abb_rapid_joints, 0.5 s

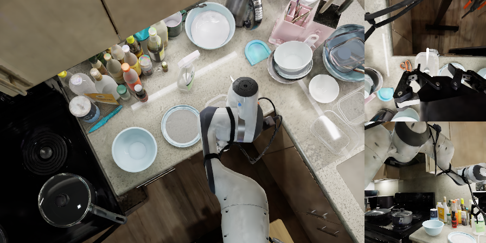R joints -16 29 -15 -89 3 108 -33, 560 -324 176, -18 0 -98, -5 100 1, 88. Camera 487 -62 1303, 16 -8 -98, -46 -89 0
MoveAbsJ [-16.3,29.2,-15.0,-88.8,3.0,108.2,-32.8], vmax, fine, tool0;
g_MoveTo 88.2;

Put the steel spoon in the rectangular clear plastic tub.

MoveAbsJ [-16.3,29.1,-15.0,-89.1,3.0,108.8,-32.4], vmax, fine, tool0;
